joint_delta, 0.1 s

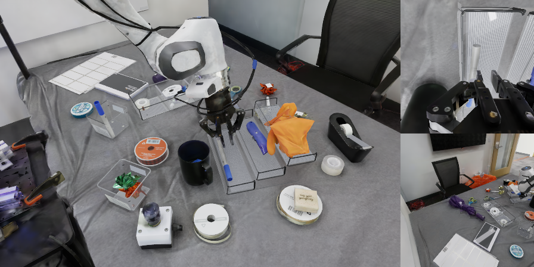R joints -4 51 -19 -94 -7 148 103, 645 -288 44, 0 -32 -95, 91 -39 13, 23. Camera 273 -745 601, 39 64 -66, 82 -57 -6

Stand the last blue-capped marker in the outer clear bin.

R512500495512499462512501
